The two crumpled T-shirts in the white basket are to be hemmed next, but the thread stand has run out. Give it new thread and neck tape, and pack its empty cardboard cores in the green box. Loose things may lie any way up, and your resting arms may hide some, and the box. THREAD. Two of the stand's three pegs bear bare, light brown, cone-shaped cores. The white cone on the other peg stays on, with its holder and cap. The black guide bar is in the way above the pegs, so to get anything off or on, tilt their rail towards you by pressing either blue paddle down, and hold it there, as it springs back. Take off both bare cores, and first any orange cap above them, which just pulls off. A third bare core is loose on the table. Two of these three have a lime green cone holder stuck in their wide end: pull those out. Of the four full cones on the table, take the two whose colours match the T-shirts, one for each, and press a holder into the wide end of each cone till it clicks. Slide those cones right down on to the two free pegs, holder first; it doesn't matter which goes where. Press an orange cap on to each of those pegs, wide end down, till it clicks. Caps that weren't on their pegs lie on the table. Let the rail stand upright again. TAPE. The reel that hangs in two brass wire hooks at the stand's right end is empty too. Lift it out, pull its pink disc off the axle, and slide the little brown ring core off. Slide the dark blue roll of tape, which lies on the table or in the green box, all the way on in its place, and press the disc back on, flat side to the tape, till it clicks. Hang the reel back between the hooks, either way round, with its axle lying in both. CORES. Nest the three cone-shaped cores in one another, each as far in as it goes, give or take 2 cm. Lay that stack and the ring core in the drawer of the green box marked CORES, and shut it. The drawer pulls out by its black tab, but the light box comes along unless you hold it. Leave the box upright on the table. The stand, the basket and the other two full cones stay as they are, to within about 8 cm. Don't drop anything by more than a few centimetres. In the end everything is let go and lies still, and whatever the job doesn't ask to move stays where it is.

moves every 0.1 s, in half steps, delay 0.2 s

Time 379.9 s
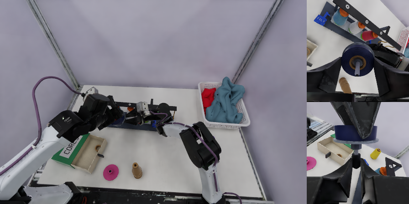C551 R463661352403485479485465592017 L460647349509563577584453527072

R498492499
R498492499
R498492499
R500492500
R500494500
R498494499
R500494500
R500494500
R498494499 L500502500500500500520
R500494500 L500502500500500500520
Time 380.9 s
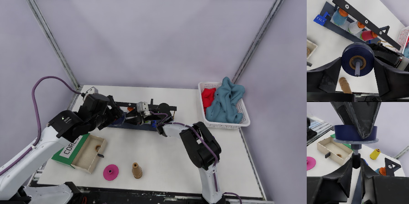C551 R463661352404485479485464592018 L460647349510563577584453527072

R500494500 L500502500500500500519
R500504500 L498498503
R499514502492500495490 L497498505
R499516502492500495490 L495498504
